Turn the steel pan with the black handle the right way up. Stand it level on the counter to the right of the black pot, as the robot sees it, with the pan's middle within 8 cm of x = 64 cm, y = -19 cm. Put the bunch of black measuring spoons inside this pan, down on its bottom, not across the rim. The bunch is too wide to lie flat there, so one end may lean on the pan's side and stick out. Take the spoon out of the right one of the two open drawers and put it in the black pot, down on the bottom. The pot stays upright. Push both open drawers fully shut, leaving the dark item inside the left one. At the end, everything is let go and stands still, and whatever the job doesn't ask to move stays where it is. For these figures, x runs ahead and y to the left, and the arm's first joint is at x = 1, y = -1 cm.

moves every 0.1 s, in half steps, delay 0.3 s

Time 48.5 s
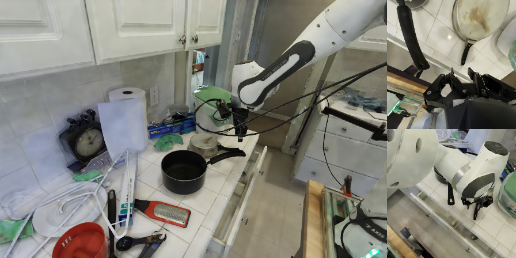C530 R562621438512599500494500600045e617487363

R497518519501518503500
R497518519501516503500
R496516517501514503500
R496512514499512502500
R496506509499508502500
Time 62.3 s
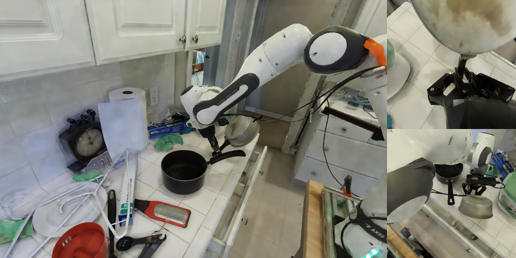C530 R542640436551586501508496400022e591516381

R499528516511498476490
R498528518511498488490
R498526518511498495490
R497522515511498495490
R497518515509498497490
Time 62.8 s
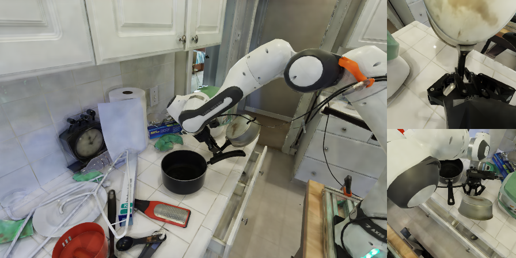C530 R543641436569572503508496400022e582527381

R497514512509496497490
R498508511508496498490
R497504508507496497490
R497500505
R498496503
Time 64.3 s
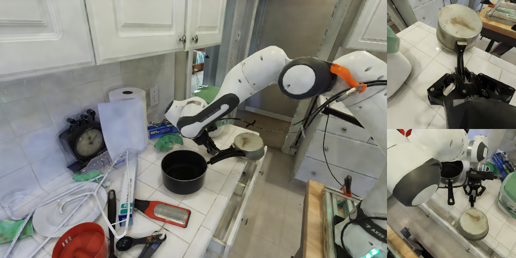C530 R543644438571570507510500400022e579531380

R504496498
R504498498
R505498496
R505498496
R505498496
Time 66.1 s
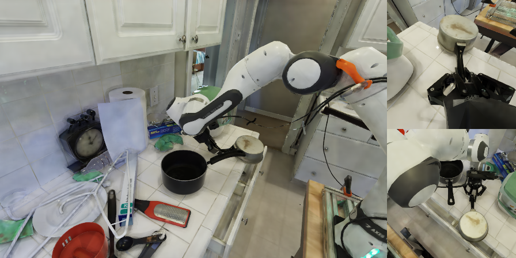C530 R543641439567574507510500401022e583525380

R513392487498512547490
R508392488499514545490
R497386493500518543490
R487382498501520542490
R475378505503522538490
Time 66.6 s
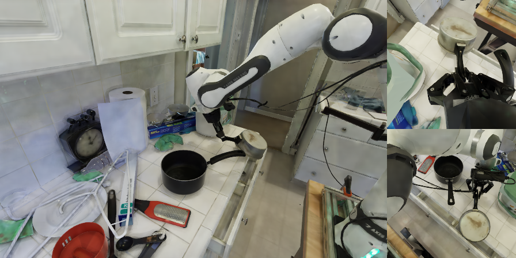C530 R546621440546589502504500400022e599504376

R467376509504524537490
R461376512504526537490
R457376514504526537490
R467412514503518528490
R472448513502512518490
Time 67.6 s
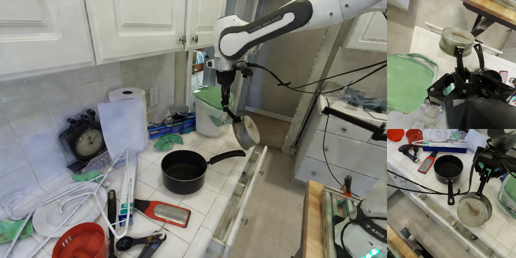C530 R542586441515599498483501401022e615487361

R482498512501504506490
R486498510
R489500509
R491500506
R495500504
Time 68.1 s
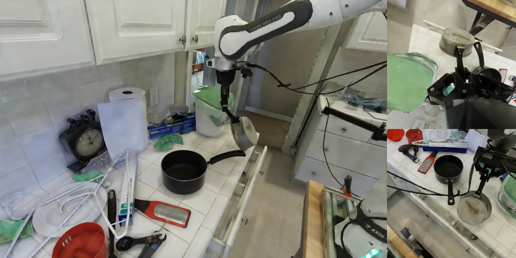C530 R541586441513599498482500402022e615487361

hold
hold
hold
hold
hold
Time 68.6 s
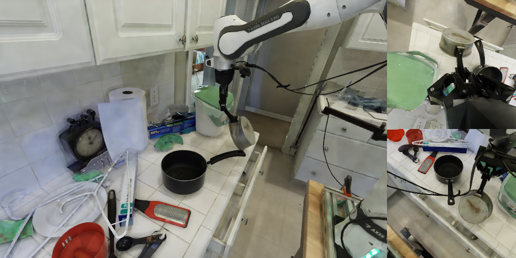C530 R539586442512599498481500402022e614488362

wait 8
R498500499502496516490
R492502497503492531490
R489502498503488545490
R497502493506486552490
R503500492508486553490
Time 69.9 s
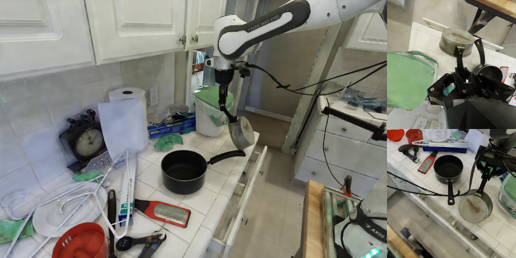C530 R538586443509600498481500402022e615487362

R505498489511486553490
R505498489512486554490
R504498491514486555490
R504500493515488553490
R508502496516488552490
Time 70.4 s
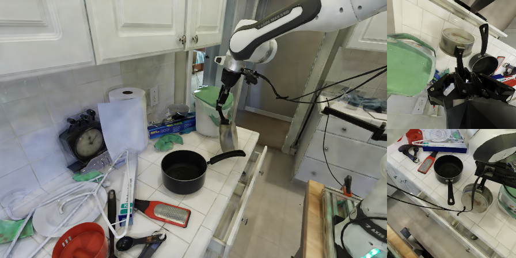C530 R533586443476597498488495401022e620484357

R510506499517490550490
R511510502519492551490
R513516506519496551490
R514522507520496549490
R518526509520498549490
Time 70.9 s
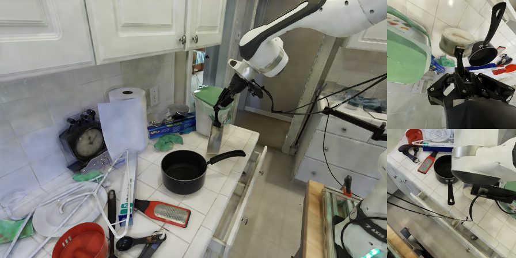C530 R530587441443582498497495400022e623482353

R515530510517496550490
R518532509516496549490
R520534513516496549490
R538532516516500534490
R553530514514502519490
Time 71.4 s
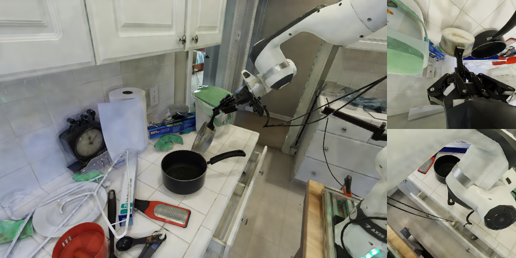C530 R529590441419559501501502400021e624483356

R563524510514502507490
R566516505512502503490
R568518502513502502490
R573524498512502501490
R577530496513504499490
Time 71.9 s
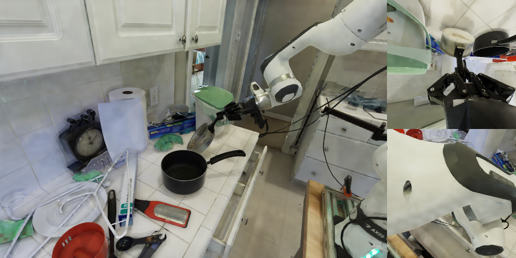C530 R535595443410544502502508400022e625485362

R581536494511504498490
R589548492512506486490
R597558492514506476490
R602570491514508464490
R605582490515508455490
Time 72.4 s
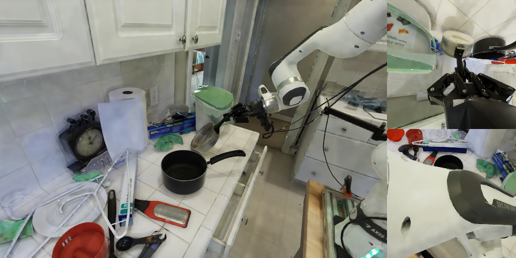C530 R543598444409541504501512401022e628485363

R602590488513508451490
R595596487512508450490
R578604484507506450490
R559608484506506451490
R540588486504504462490
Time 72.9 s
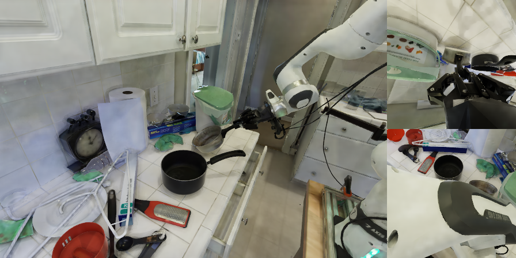C530 R557608445418556511499517402022e628484362

R521584487502502465490
R509578489501504469490
R502574494502504472490
R501564498501504477490
R500556500500506478490
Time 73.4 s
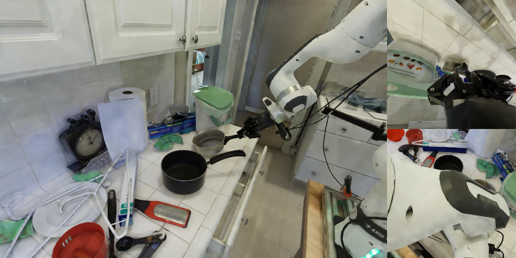C530 R563621444432572515500520402022e626485363

R503550502501506481490
R505546503499506483490
R505542503501506484490
R506540502500508486490
R506540502500508486490
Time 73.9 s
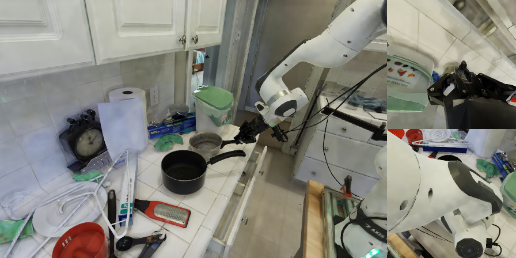C530 R560628443439578515502521402022e622488367

R506540502500506486490
R509534501500506486490
R513530502501506488490
R516524501499506490490
R519522501501506491490
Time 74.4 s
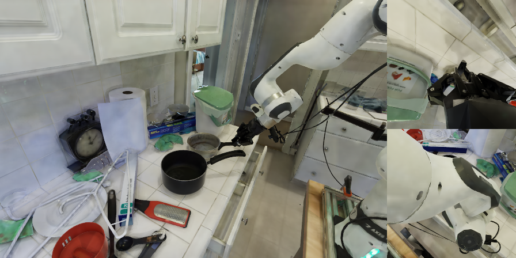C530 R558631443443580516502520402021e620490370

R519520501501506491490
R519518501501504491490
R516516501501504491490
R513512502502502494490
R509508501
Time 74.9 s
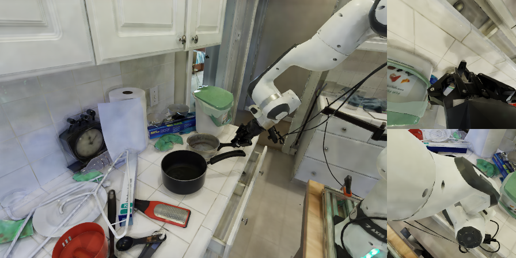C530 R558633443444581516501520402021e619491371

R504504501
hold
hold
hold
hold
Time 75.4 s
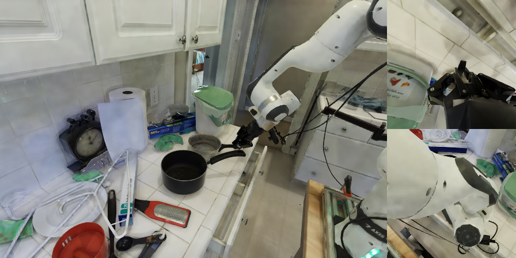C530 R560635443447583517500521402021e619491371

R500498500500498500525
R500498500500498500525
R500498500500498500525
R500498500500498500516
R500498500500498500507
hold
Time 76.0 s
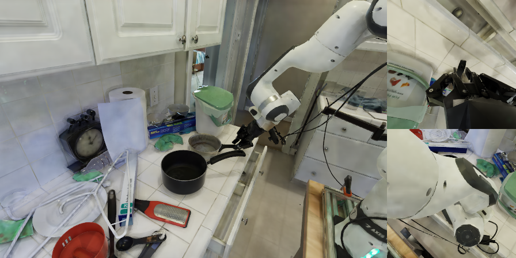C530 R560635443447583517500520402035e619491371

hold
hold
hold
hold
hold
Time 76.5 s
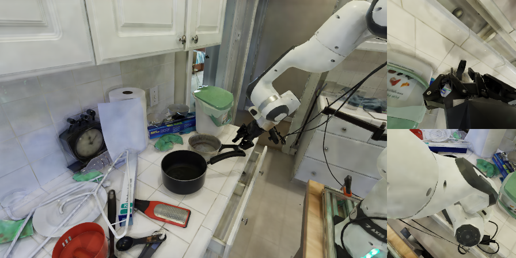C530 R560635443447583517501521402046e619491371

hold
R527490499499504502500
R557484502497504501500
R582476499496506499500
R572474493496506499500
R570484489490518493500
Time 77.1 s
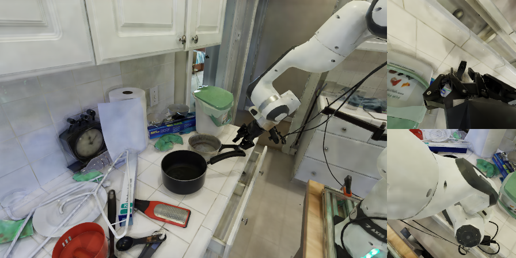C530 R561635444448584518501521402046e619491371

R567498487483528486500
R565512488477536480500
R569522493476542475500
R567526497477544473506
R566530498477546473506
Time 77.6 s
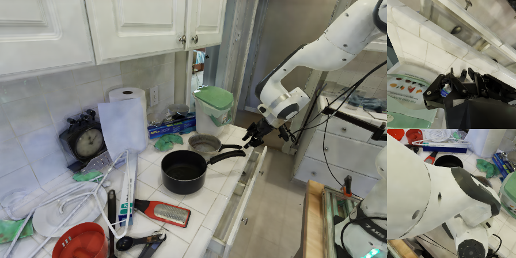C530 R575634447453587518493517402046e622489369

R565534500477546473506
R567536501476548472500
R563552503477546473500
R557566502479544474500
R536584500485532483500
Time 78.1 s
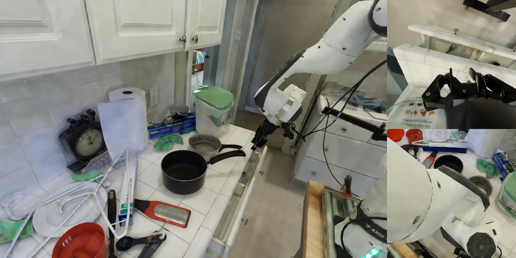C530 R587638448472595513470505405053e620490370

R517598504489520491500
R503604509493512496500
R497608512497508498500
R491608513500506500500
R491608513
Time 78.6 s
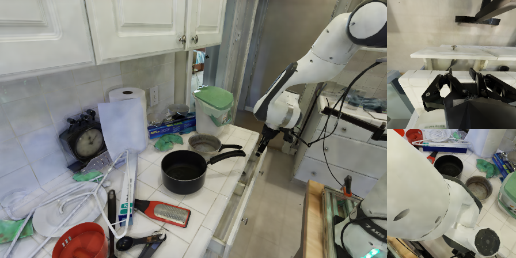C530 R596649447487599507453500412054e615495376

R499580509
R509550504
R514524500
R518508495
R533506483
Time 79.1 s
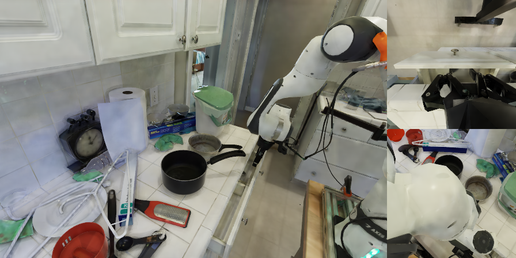C530 R596666448489599506451500413054e612506387

R545506475
R558506467
R567504458
R563502456
R558500457
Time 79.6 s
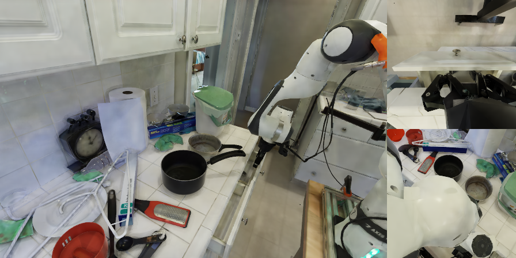C530 R598668448487599507451500413054e615508390

R549496458
R544494459
R541492460
R541492460
R533492464
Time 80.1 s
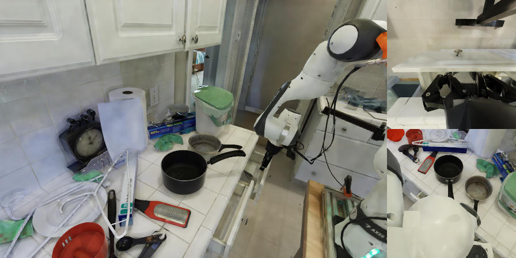C530 R606669445488599507451500413054e621507391

R533492464
R517498478501514498500
R501504491501528498500
R488508499503536499500
R478512507502538501500
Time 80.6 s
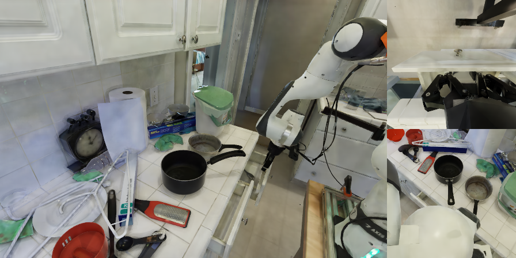C530 R607669444487599508451500413054e624507392

R472516513503536502500
R475516512502528501500
R474516514502524501500
R477514513502522501500
R481512514503520499500
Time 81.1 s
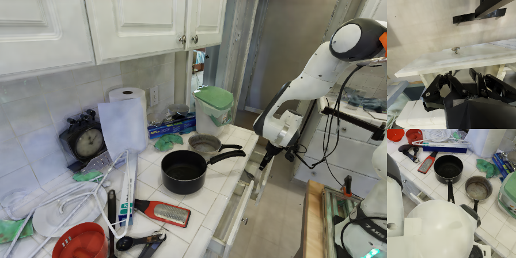C530 R605669445488599511437501422054e622508392

R484512513503520499500
R487514513503520499500
R487514513503520499500
R488514511503518499500
R493512507502514501500
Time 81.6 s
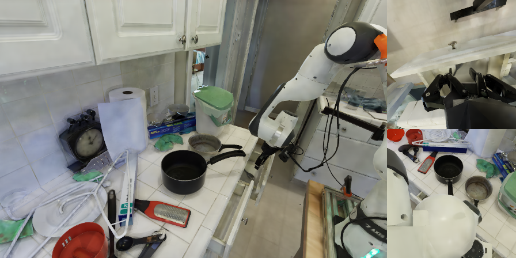C530 R601670447488598513430501428054e620510393

R495510504502512501500
R497508501500510500500
R497506501500508500500
R496506499500508500500
R497506498500508500500
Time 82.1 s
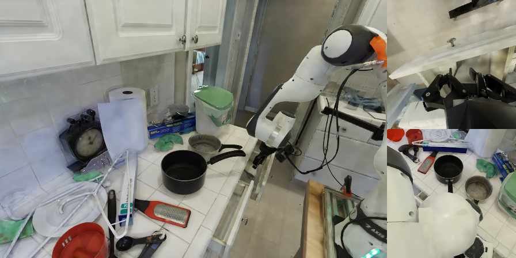C530 R600671449488598514427501432054e619512394

R498506499500506500500
R498504499
hold
hold
hold
